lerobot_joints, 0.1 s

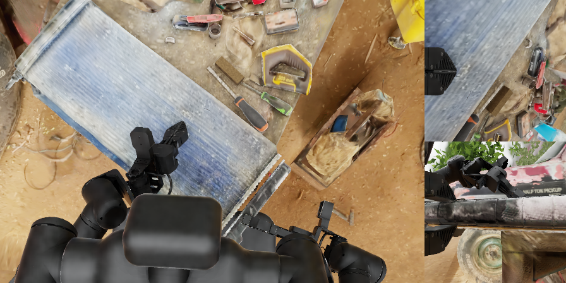R joints 45 -26 -13 -100 -57 55 73, 112 -158 28, 29 96 0, -1 1 -100, 38. L joints 21 22 -24 -135 50 39 40, 353 32 57, 69 -29 -66, -8 -94 33, 0. Camera 79 -70 1429, 17 1 -98, 5 -100 0
{"right_j1.pos": 45.4, "right_j2.pos": -26.0, "right_j3.pos": -13.1, "right_j4.pos": -99.6, "right_j5.pos": -56.6, "right_j6.pos": 54.7, "right_j7.pos": 72.8, "right_grip.pos": 35, "left_j1.pos": 21.4, "left_j2.pos": 21.8, "left_j3.pos": -23.8, "left_j4.pos": -135.1, "left_j5.pos": 49.7, "left_j6.pos": 38.6, "left_j7.pos": 40.2, "left_grip.pos": 0}

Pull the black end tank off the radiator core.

{"right_j1.pos": 47.2, "right_j2.pos": -26.8, "right_j3.pos": -14.3, "right_j4.pos": -100.2, "right_j5.pos": -56.8, "right_j6.pos": 54.3, "right_j7.pos": 73.6, "right_grip.pos": 0, "left_j1.pos": 21.3, "left_j2.pos": 21.8, "left_j3.pos": -23.8, "left_j4.pos": -134.8, "left_j5.pos": 49.8, "left_j6.pos": 39.2, "left_j7.pos": 40.8, "left_grip.pos": 0}
